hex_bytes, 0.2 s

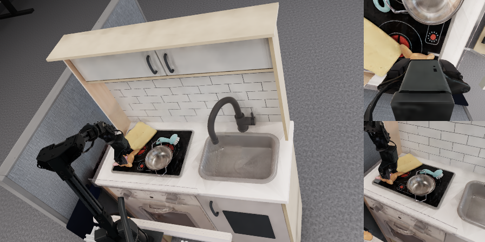R -481 792 636, -1 100 0, -4 0 -100, 51. Camera 853, -25 71 66, 95 33 0

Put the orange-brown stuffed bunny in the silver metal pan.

7447C081280A7F797E000
